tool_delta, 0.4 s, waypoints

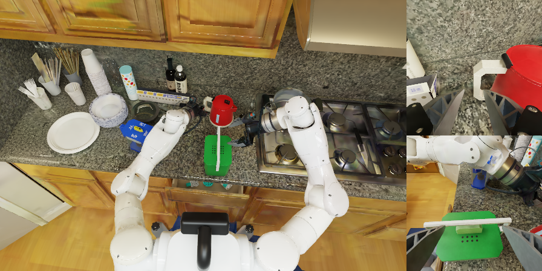R 123 861 577, -77 63 10, 12 -2 99, 78. L -3 996 856, 37 48 79, 90 1 -43, 26. Camera 1113, 1 83 55, 100 -1 0

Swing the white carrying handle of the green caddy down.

R504494517505496498500 L501502507500500499500
